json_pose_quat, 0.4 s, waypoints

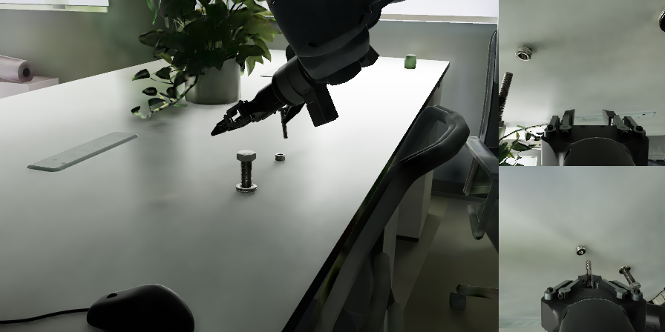R 477 -145 83, 33 62 -71, -68 68 28, 9. L 578 -60 70, 80 -22 -56, 27 96 0, 47. Camera 101 953 355, 36 -88 -31, -92 -38 0
{"right": {"position": [0.477, -0.145, 0.083], "rotation": [0.279, -0.304, 0.873, 0.260], "gripper": 0.009}, "left": {"position": [0.578, -0.060, 0.070], "rotation": [0.466, 0.120, 0.874, -0.063], "gripper": 0.047}}

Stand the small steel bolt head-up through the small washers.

{"right": {"position": [0.477, -0.141, 0.078], "rotation": [0.327, -0.471, 0.795, 0.196], "gripper": 0.000}, "left": {"rotation": [0.467, 0.120, 0.874, -0.063], "gripper": 0.048}}
